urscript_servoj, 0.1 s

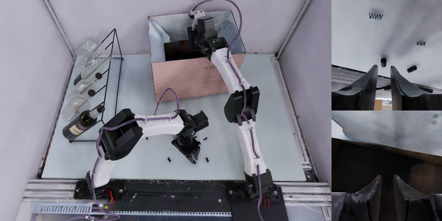R joints 20 146 152 -34 0 1, 635 -79 202, 83 30 -48, 33 -94 -1, 19. L joints -61 119 83 -52 11 -100, 134 -74 23, -15 -13 -98, 63 -77 1, 19. Camera -183 9 954, 51 3 -86, 2 -100 -3
servoj([0.3473, 2.5563, 2.6490, -0.6017, -0.0019, 0.0097]) # right
rq_move(198) # right
servoj([-1.0601, 2.0722, 1.4408, -0.9054, 0.1977, -1.7515]) # left
rq_move(197) # left

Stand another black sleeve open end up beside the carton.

servoj([0.3473, 2.5625, 2.6427, -0.6015, -0.0019, 0.0097]) # right
rq_move(197) # right
servoj([-1.0601, 2.0924, 1.4267, -0.8770, 0.1973, -1.7529]) # left
rq_move(195) # left
